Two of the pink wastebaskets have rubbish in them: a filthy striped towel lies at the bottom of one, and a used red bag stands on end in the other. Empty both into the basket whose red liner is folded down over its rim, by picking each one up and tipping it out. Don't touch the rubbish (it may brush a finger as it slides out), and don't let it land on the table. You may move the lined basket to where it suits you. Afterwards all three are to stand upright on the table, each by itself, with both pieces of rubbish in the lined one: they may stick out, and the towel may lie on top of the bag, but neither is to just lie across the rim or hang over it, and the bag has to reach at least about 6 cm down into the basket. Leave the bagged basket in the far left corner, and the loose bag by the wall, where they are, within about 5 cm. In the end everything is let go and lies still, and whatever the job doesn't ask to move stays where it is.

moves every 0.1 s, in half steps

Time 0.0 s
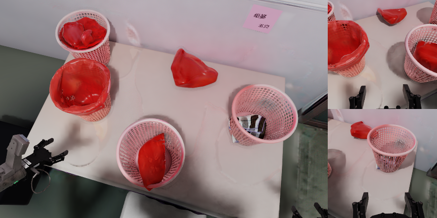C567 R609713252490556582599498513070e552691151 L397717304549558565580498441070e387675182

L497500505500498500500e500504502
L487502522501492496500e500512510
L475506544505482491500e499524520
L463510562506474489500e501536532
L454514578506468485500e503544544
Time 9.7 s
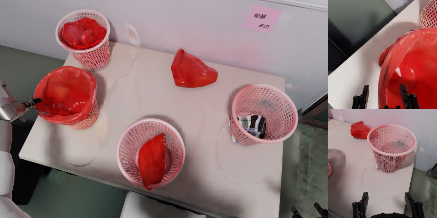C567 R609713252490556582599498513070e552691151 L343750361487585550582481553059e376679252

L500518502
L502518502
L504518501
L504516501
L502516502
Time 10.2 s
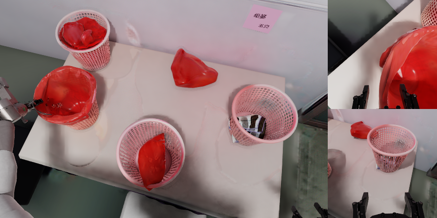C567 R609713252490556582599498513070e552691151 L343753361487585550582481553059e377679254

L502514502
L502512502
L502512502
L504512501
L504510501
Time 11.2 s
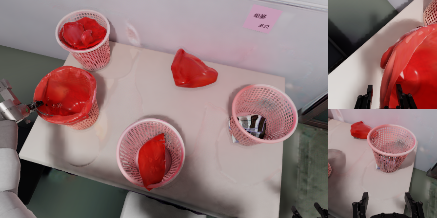C567 R609713252490556582599498513070e552691151 L343758362487586550582482554044e379680256

L502512500
L504512499
L504508501
L504506501500500498460
L502502502500500498460
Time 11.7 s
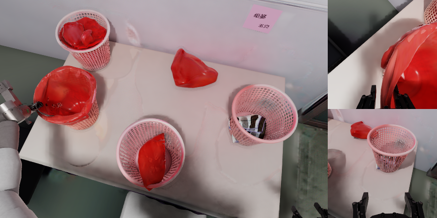C567 R609713252490556582599498513070e552691151 L343760362487586550582481554024e379680257

L502502500500502500469
L502502500500502500483
L502502500500500500484
L502502500498500500484
hold
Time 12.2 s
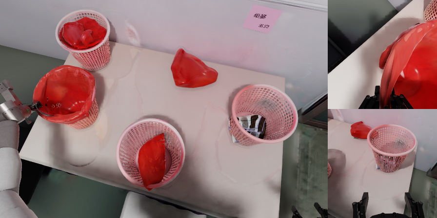C567 R609713252490556582599498513070e552691151 L343760362487586550582481554017e379680257

hold
hold
hold
L521464503500500512490
L540426508498502525490
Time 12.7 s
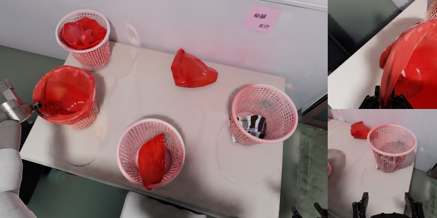C567 R609713252490556582599498513070e552691151 L345756361481586547583489555017e379681256

L553402526500504526490
L550396535502504524490
L549396541503504520490
L548394545505504517490
L546394547503502518490
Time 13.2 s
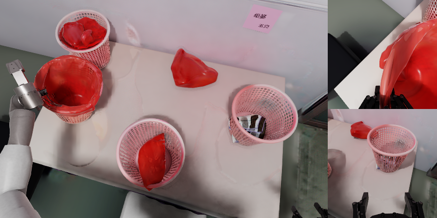C567 R609713252490556582599498513070e552691151 L355733367464581545584508553017e383683258

L548396547502502516490
L548398551504504514490e520480551
L546398549504504514490e521472553
L523432533504502510490
L511468517
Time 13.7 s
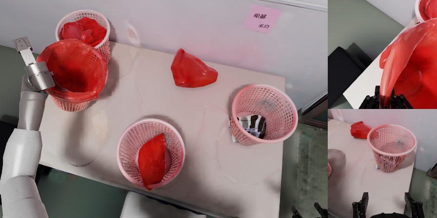C567 R609713252490556582599498513070e552691151 L364715376456577546584517551017e388680268

L501492504
L500494502
L500494502
L498494502
L498494502
L498494502
L500496502
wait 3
L526516508497502496490e511504506
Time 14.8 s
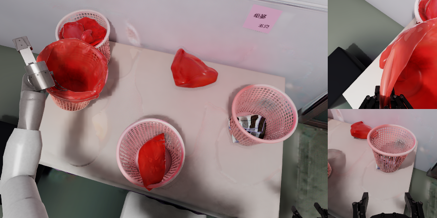C567 R609713252490556582599498513070e552691151 L365714376456577547584516551017e390680269

L601562525496510485490e538514520
L707616541491520471490e572526535
L804644544490530463490e607528548
L706588524492522477490e572516531
L733570514495524479490e586508533
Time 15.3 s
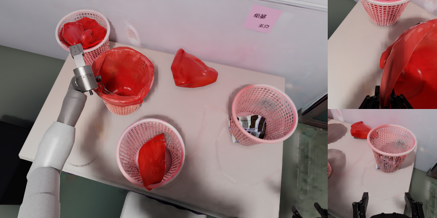C567 R609713252490556582599498513070e552691151 L412736384482586548593500536016e405685276

L803566509496528476490e618500542
L755550497495530481490e594502530
L726522485500526486490e589492523
L732512482504524487490e599482523
L770504464504532485490e608480518
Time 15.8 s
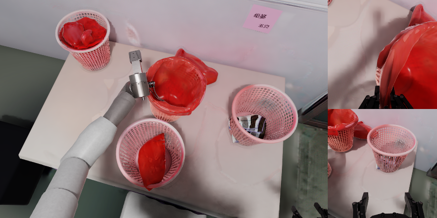C567 R609713252490556582599498513070e552691151 L480745382509586549598482513017e430683284

L660494475503520493490e568482510
L553498492502508500490e527492504
L506504499
L498504498
L500504498
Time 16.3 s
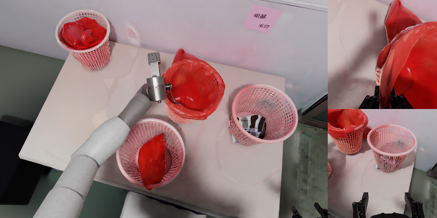C567 R609713252490556582599498513070e552691151 L493744381513586550598481507017e437681285

L502504498
L502504498
L502502498
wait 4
L501512496500500498490
L503522493501500496490
L499528492501500496490
L495524495501500496490
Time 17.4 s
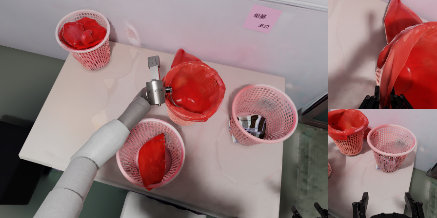C567 R609713252490556582599498513070e552691151 L494749379516585550597478507017e436683283

L497520494501498496490
L497518494499498496490
L499514496
L498514498502500498490
L496514499
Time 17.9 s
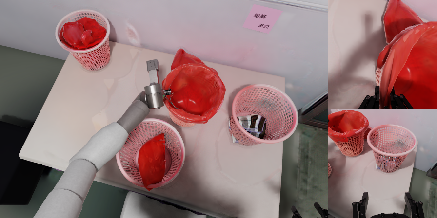C567 R609713252490556582599498513070e552691151 L494753378518584551597475507017e435685282

L495516497500500498490
L498510498
L496512499500500498490
L496512499
L494510499500498498490
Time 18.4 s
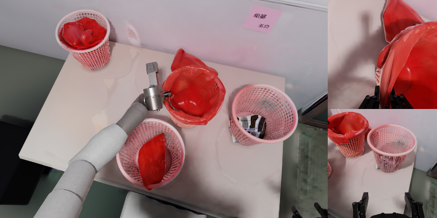C567 R609713252490556582599498513070e552691151 L495756377520584551596473507017e434686281

L496510499e488498502
L496510499e488498502
L494508501502500500490
L496506501
L496508499502500498490
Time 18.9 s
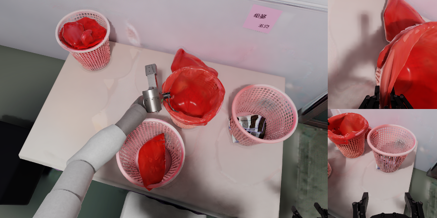C567 R609713252490556582599498513070e552691151 L494758377521583551595471507017e433686281

L498508498
L496510499
L497512496500500498490
L495512497
L493508497
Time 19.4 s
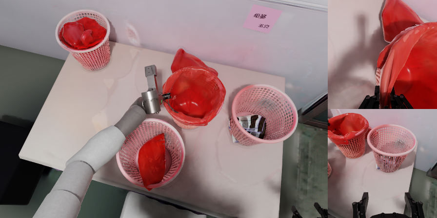C567 R609713252490556582599498513070e552691151 L495758377523582552595469506017e432687281

L493508497
L493508497
L493508497
L493508497
L495506497
L495506497
L495506497
L495506497498500502535
L495506497498500502535
L498504498500500500529
